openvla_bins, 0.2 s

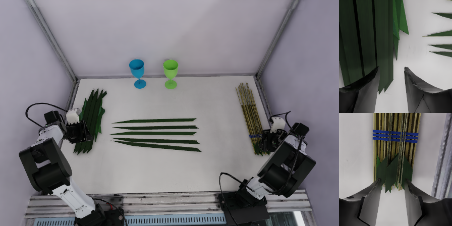R 466 154 1008, -9 -5 99, 99 -6 9, 35. L -409 125 1033, 29 3 96, 94 -20 -28, 35. Camera 985, -1 -55 -84

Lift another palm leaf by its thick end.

98 123 122 135 109 96 101 146 123 108 126 130 121 101
